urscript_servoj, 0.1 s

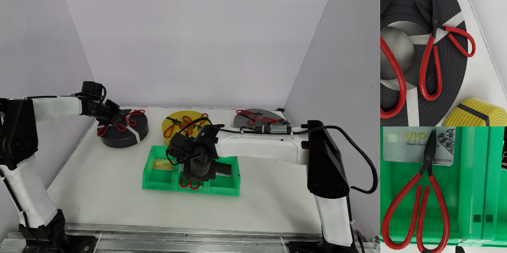R joints 68 120 101 -63 17 69, 213 -20 102, 32 1 -95, -5 -100 -3, 17. L joints -3 105 76 -17 13 -62, 496 340 146, 66 -26 -70, 53 -50 68, 30. Camera -170 7 662, 76 1 -65, 2 -100 1
servoj([1.1808, 2.0887, 1.7546, -1.1046, 0.2988, 1.2079]) # right
rq_move(210) # right
servoj([-0.0482, 1.8353, 1.3282, -0.2948, 0.2234, -1.0738]) # left
rq_move(172) # left

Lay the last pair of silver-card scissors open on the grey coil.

servoj([1.1780, 2.1628, 1.7706, -1.1101, 0.3214, 1.2234]) # right
rq_move(212) # right
servoj([-0.0446, 1.8272, 1.3247, -0.3263, 0.2304, -1.0632]) # left
rq_move(171) # left
